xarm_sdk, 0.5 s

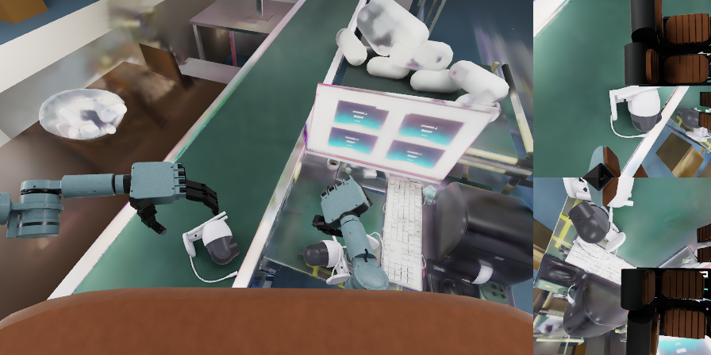R 430 -216 220, -14 -58 -80, -96 27 -3, 117, tips -79 -52 121, -112 -184 108, -87 -196 104, -14 -81 61, 5 -91 52. L 378 234 303, -18 14 -97, 60 -77 -22, 119, tips -78 57 118, -107 190 104, -82 202 100, -12 82 61, 8 91 52. Base. Camera 62 3 870, 62 2 -79, 1 -100 -1
right.set_servo_cartesian([430.4, -216.0, 220.4, -177.6, -36.6, -107.2])
right.set_gripper_position(688)
right.move_thumb(-78.9, -51.7, 121.3)
right.move_index(-112.1, -183.6, 108.3)
right.move_middle(-87.3, -195.7, 104.4)
right.move_ring(-14.0, -81.0, 60.9)
right.move_little(5.5, -91.4, 52.2)
left.set_servo_cartesian([378.2, 233.7, 302.6, -167.0, 2.9, 38.8])
left.set_gripper_position(687)
left.move_thumb(-78.5, 57.3, 117.6)
left.move_index(-106.9, 190.4, 103.6)
left.move_middle(-81.8, 202.2, 99.8)
left.move_ring(-12.1, 82.3, 60.8)
left.move_little(8.3, 91.3, 51.9)
base.move(0.0, 0.0, 0.0)

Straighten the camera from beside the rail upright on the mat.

right.set_servo_cartesian([418.9, -194.6, 203.4, -183.5, -38.5, -101.4])
right.set_gripper_position(695)
right.move_thumb(-79.4, -51.8, 121.3)
right.move_index(-112.2, -183.7, 108.2)
right.move_middle(-87.4, -195.8, 104.3)
right.move_little(5.5, -91.7, 52.8)
left.set_gripper_position(686)
left.move_thumb(-78.1, 57.1, 117.6)
left.move_index(-106.6, 189.7, 104.0)
left.move_middle(-81.6, 201.7, 100.2)
left.move_ring(-12.1, 82.4, 61.0)
